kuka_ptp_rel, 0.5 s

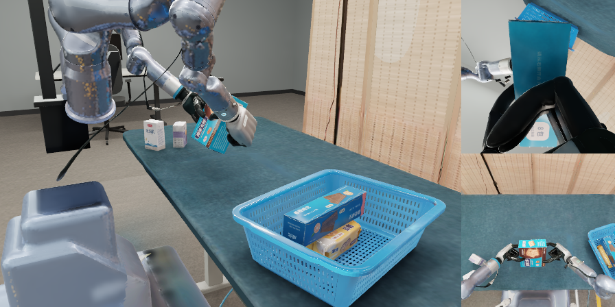R joints 38 -71 33 -117 -1 29 -5, 357 -48 168, -4 100 0, 88 3 -48, 93, tips -26 75 134, -32 153 135, -34 78 85, -46 79 69, -62 78 62. L joints -48 -69 -18 -121 19 42 -14, 352 58 165, 4 -100 1, 89 3 -46, 49, tips 22 91 120, 39 132 134, 37 79 83, 48 81 66, 63 82 57. Camera -45 -1007 414, 38 87 -30, 92 -40 0

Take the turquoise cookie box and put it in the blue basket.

R: PTP_REL {A1 0.67, A2 -0.58, A3 -0.13, A4 -0.30, A5 -0.08, A6 1.35, A7 -0.05}
R: GRIP(10.7)
R: SET_thumb({thumb_x 4.8, thumb_y 15.1, thumb_z -13.1})
R: SET_index({index_x -1.5, index_y -20.0, index_z 1.1})
L: PTP_REL {A1 0.00, A2 -0.05, A3 -0.06, A4 -0.11, A5 0.12, A6 -0.18, A7 -0.04}
L: GRIP(0.0)
